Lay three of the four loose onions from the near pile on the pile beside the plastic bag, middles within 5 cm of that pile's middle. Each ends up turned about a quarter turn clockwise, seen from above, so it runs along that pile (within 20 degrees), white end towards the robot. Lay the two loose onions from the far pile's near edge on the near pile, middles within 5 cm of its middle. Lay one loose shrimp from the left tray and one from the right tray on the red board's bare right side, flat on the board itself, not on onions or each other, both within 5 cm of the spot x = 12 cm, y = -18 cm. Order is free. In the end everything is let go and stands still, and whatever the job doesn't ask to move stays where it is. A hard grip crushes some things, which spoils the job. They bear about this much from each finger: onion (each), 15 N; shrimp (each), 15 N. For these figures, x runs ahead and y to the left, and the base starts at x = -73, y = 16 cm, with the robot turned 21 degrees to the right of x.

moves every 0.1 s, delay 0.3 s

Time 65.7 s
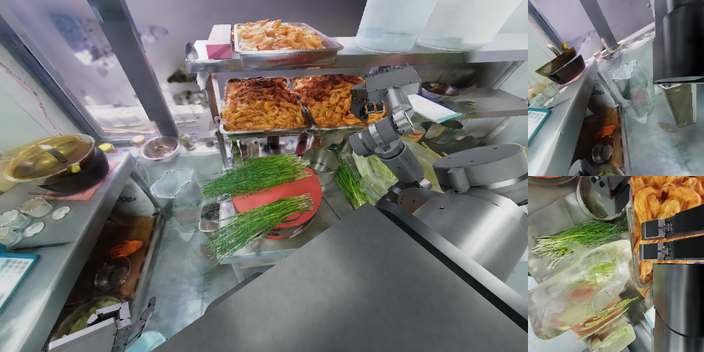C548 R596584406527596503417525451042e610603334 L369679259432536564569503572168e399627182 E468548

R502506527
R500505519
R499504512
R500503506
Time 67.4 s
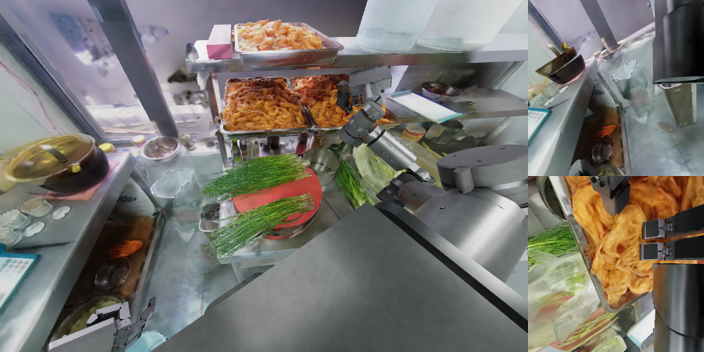C548 R596593433527596503417525451042e611600337 L369679259432536564569503572168e399627182 E468548

R500502500500500500489
R500503500500499500489
R500502500500500500489
R500502500500500500489
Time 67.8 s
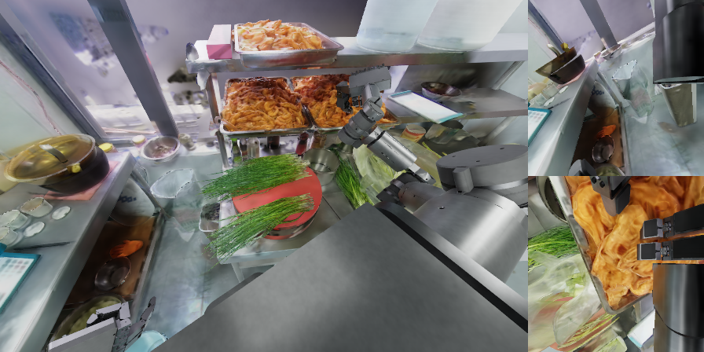C548 R595593433527596503417525451035e611600337 L369679259432536564569503572168e399627182 E468548

R500502500500500500492
hold
R500497500
R500493499
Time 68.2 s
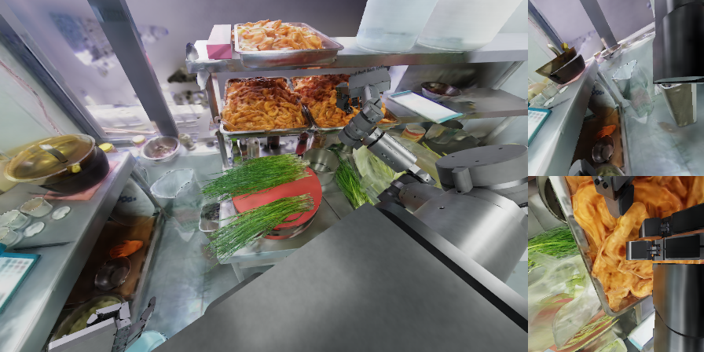C548 R595594433526596504417524450021e611600336 L369679259432536564569503572168e399627182 E468548

R500488497
R500484495
R500485494
R501486492
